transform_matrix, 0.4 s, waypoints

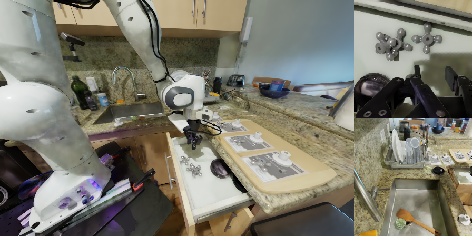R 410 -204 147, -3 -2 -100, 40 91 -3, 40. Camera 41 -440 534, 66 60 -46, 66 -75 -2
matrix: -0.914 0.403 -0.032 0.410 0.404 0.914 -0.024 -0.204 0.020 -0.034 -0.999 0.147; gripper: 0.040

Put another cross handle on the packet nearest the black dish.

matrix: -0.922 0.387 -0.004 0.404 0.387 0.922 -0.013 -0.204 -0.001 -0.014 -1.000 0.124
